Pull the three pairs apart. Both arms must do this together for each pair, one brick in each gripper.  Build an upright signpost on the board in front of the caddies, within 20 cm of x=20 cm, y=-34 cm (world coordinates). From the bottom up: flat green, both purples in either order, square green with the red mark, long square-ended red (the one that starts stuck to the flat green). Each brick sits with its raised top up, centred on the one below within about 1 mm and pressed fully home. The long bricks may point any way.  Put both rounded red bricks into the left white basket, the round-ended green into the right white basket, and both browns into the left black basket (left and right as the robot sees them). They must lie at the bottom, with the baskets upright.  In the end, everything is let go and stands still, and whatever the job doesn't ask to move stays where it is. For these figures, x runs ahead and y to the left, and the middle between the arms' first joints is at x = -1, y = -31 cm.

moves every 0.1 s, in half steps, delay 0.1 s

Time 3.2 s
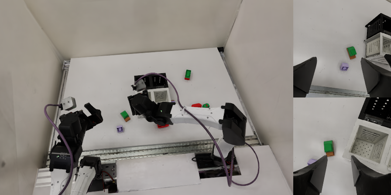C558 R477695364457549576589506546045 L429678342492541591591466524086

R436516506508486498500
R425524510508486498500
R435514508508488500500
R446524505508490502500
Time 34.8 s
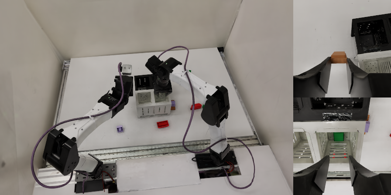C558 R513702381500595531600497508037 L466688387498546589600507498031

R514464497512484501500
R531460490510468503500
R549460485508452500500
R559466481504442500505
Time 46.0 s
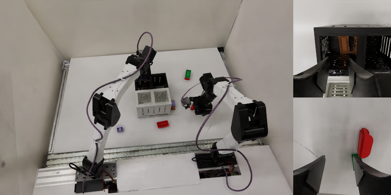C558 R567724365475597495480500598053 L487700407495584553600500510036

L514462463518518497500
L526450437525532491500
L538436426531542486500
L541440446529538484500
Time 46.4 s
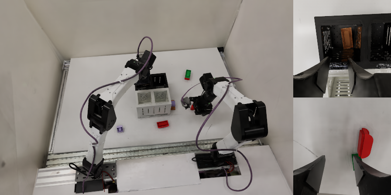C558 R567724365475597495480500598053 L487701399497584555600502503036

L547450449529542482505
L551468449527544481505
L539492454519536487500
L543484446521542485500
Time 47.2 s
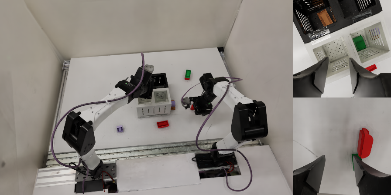C558 R567724365475597495480500598053 L493696379527573562594493467043

L554472435529560478500
L554480437527560479500
L554482437527560479500
L553484439527562479500
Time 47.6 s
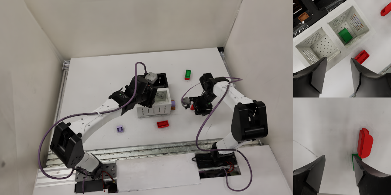C558 R567724365475597495480500598053 L498694369548565559583489445047

L551488441529562478500
L551498443529562478500
L551504445529564478500
L551524447529564478500
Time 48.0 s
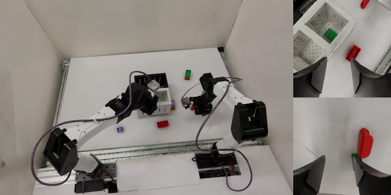C558 R567724365475597495480500598053 L502696361565557550566489426047

L551540449529564476500
L542558456527558475500
L538564468525550477500
L535564478523542479500
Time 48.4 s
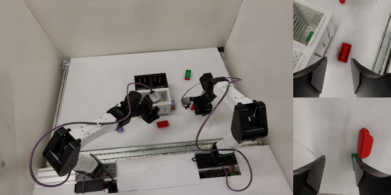C558 R567724365475597495480500598053 L507705354580549535544491411047

L529548486521532483500
L523538489519528483500
L519526491519524483500
L515528491517522485500
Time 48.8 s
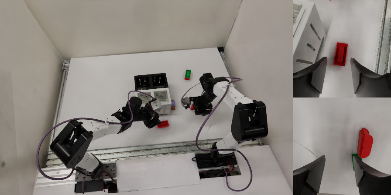C558 R567724365475597495480500598053 L510715352586544526532493406047

L509534486513518489500
L509528486513516491500
L507522486511516491500
L505518486511514491500
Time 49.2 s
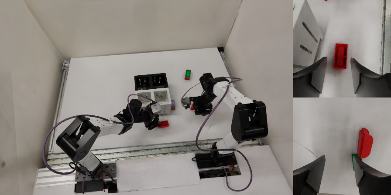C558 R567724365475597495480500598053 L511720352588541523527496404047

L503520486508514492500
L501522484508512492500
L501524484506512494500
L499518484506510494500
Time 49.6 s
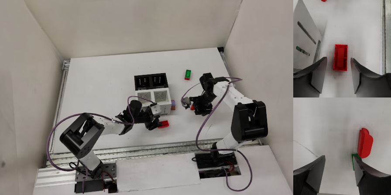C558 R567724365475597495480500598053 L512722352590539521524497403047

L499512486504510496500
L499506486504508496500
L497506486504508496500
L497506488504508496500
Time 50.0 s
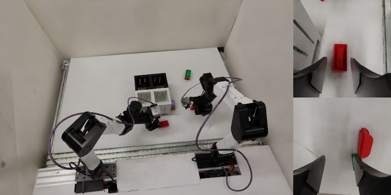C558 R567724365475597495480500598053 L512723352590538520523498403047

L497506486504508496500
L497508488502506496500
L499506490
L500502496
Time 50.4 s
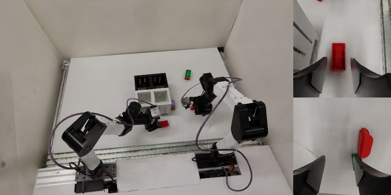C558 R567724365475597495480500598053 L512724350591537518520499402047

hold
hold
hold
hold
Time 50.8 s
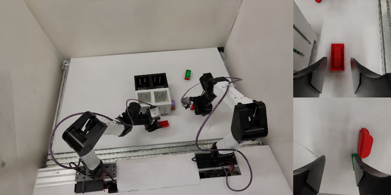C558 R567724365475597495480500598053 L512724350592536517519499402047

hold
L498510502
L498518504
L496526504
L496528504
L498526502
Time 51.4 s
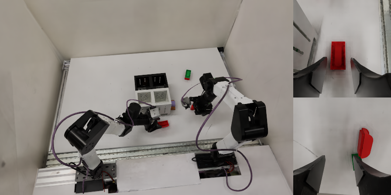C558 R567724365475597495480500598053 L511727350591537518520498402047

L502520504
L504518502
L502514502
L502512500
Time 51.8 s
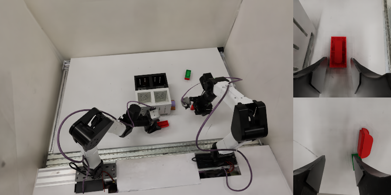C558 R567724365475597495480500598053 L511731351591537518520498402047

L502510500
L504512502
L502512500
L502508500
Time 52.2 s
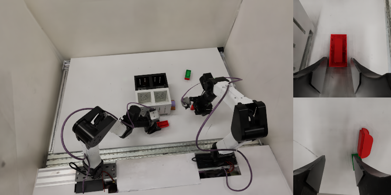C558 R567724365475597495480500598053 L511734351591537518520498402047

hold
L502496502
L502496500
hold
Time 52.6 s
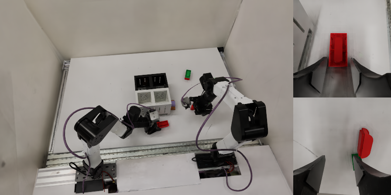C558 R567724365475597495480500598053 L511734351591536518520498402047

hold
hold
hold
hold
L500500500500500502472
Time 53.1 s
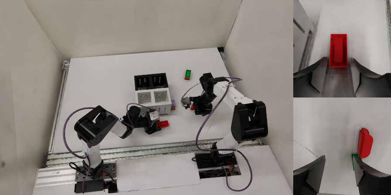C558 R567724365475597495480500598053 L511734351592536518520499402047

L500500500500500502472
L500500500500500502479
L500500500500500502489
L500500500500500502489
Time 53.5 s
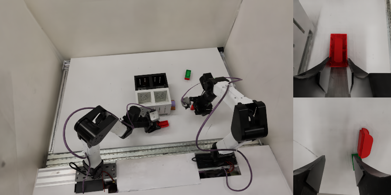C558 R567724365475597495480500598053 L511734351592536518519500402031

L500500500500500502490
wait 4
L500478500
L500454500
L498422500498498504490
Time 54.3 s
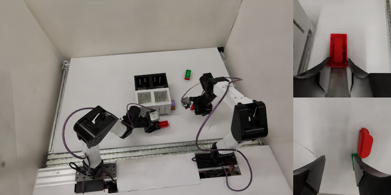C558 R567724365475597495480500598053 L510734350591537517519499402031

L498394506502498504490
L497374512504498506490
L491374510501496512490
L478378507495496526490
